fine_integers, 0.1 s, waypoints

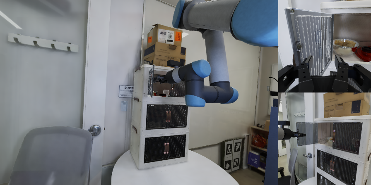R 552 104 687, 98 13 -15, 13 -99 -1, 48. Camera -68 461 628, 94 -35 -3, -35 -94 6
55165,10383,68693,-23084,-1498,-19877,4771

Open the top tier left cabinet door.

55287,10801,68808,-23050,-1502,-19910,4785
